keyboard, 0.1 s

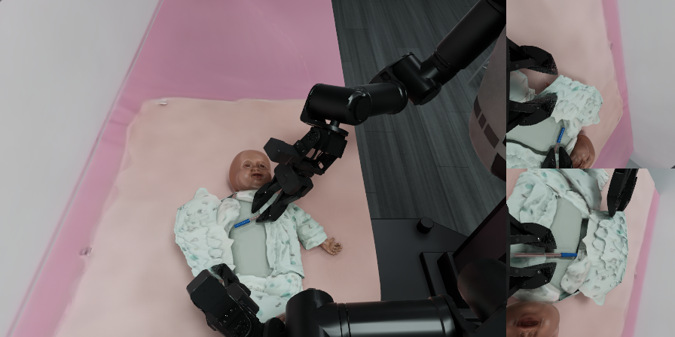R 1 776 490, -61 76 -24, -36 0 93, 25. L -109 757 319, -45 56 69, 71 -25 66, 39. Camera 855, -1 77 64, 100 1 0

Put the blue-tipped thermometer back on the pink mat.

R> f1 x7
